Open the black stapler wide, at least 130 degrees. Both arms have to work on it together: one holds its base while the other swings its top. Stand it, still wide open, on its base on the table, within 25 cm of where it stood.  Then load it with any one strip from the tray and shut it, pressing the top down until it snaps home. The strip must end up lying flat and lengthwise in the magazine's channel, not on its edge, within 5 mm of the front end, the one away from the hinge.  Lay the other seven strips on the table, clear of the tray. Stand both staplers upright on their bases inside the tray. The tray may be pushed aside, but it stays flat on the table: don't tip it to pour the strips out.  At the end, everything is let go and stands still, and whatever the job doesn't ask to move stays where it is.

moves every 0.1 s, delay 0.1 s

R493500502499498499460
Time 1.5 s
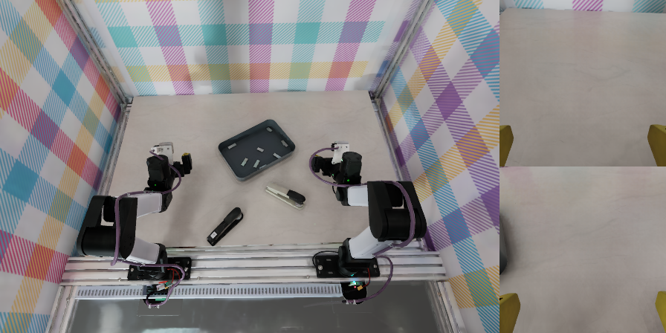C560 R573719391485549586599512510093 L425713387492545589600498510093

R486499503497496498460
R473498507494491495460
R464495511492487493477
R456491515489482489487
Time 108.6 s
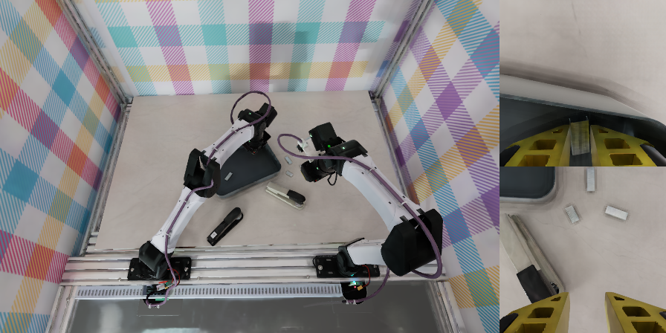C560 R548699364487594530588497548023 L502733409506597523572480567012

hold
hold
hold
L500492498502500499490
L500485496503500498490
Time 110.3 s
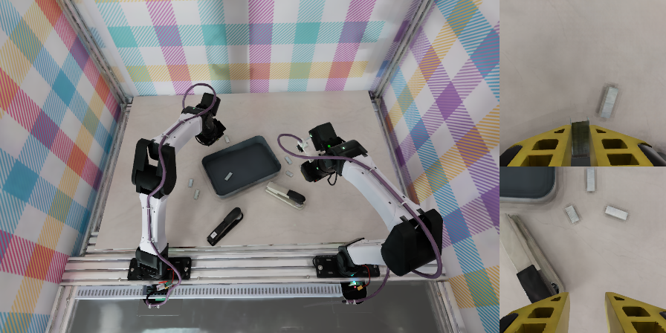C560 R548699364487594530588497548023 L460722414512593533576470557011

L504510506497511502490
L511519503492509503490
L509519499491506503490
L506514494491505503490
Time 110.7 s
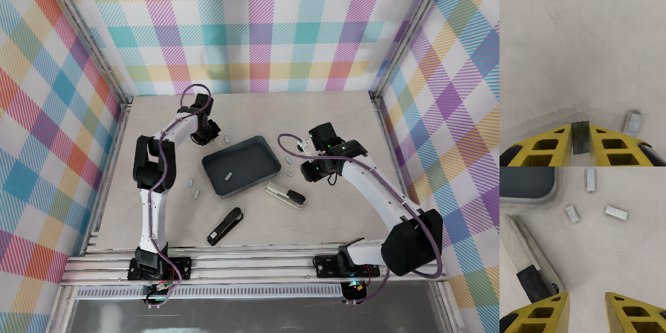C560 R548699364487594530588497548023 L457731418512595528582475552011

L505506492494504502490
L506501493496503501490
L506498494497503501490
L506498494498503501490
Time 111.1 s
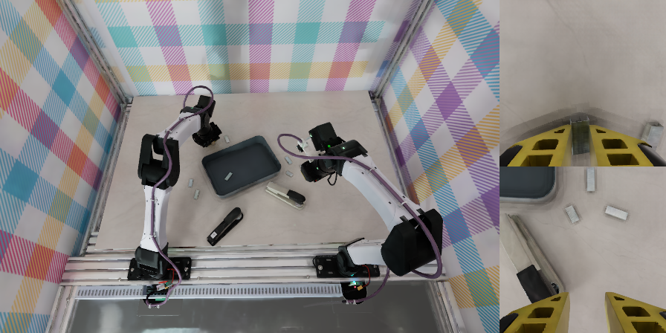C560 R548699364487594530588497548023 L457734418511596524582477552011

L505498494498503501490
L505498493498503501490
L505498492497503501490
L505498492497503501490
L505498493498502501490
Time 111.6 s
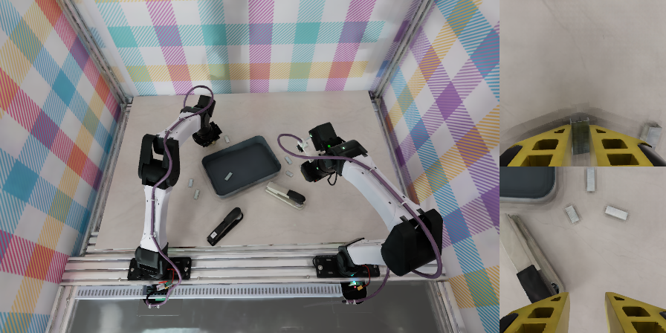C560 R548699364487594530588497548023 L457734418512596524582477552011

L505498494
L503497496
L501497497
L499497498
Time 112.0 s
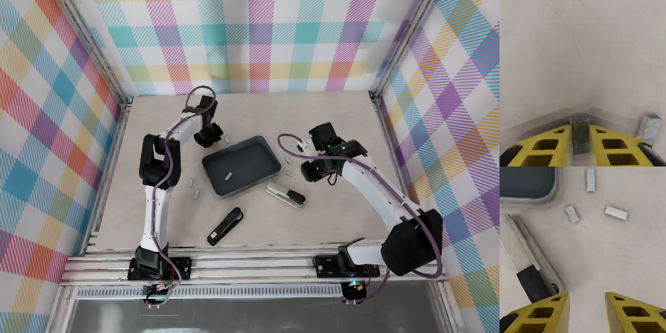C560 R548699364487594530588497548023 L459734416512597523584478550011

L499497500
L499497500
L499498500
L499497501
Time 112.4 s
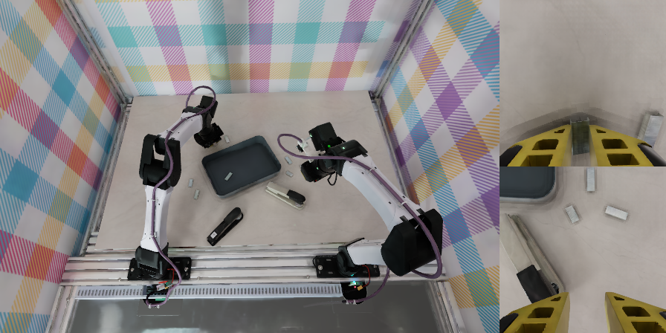C560 R548699364487594530588497548023 L459734416511597522584479551011

L499498501
L499498501
L499498501
L499498501
L499498501
R509503502500503500500 L499497501500500500540
R517505504500505500500 L499497501500500500540
R531510507500512500500 L499489500500500500538
R543515509500517500500 L498484498499500501511
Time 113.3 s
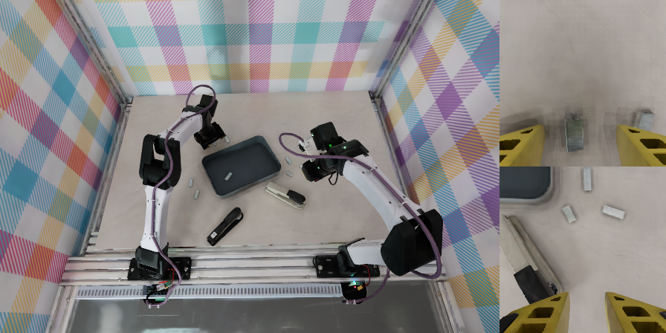C560 R551699365488594530589497545023 L459733417513597523583477550052

R544517509501518500500 L499465498500504501505
R540515509502517500500 L500448501502507501500
R530510509503512500500 L515444491504520502500
R524508509503509500500 L530448476505531503500
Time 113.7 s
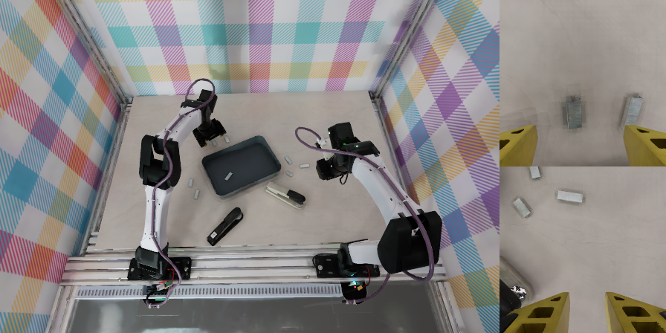C560 R564704367494595530596497528023 L459725416512597520586480547059

R515506506503505500500 L543464460504543505500
R508506504502503500500 L553475453505550505500
R504507502 L554486452506555505500
R503506501 L550492456507556505500
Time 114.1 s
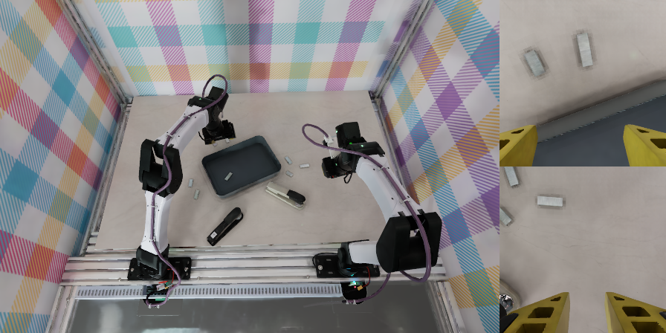C560 R568704368495595532597497523023 L473716405514598517598484509059

R503506501 L547492462509558503500
R503506500 L546489465511559502500
R503505500 L548486467512560500500
R502502501 L550485468513561499500
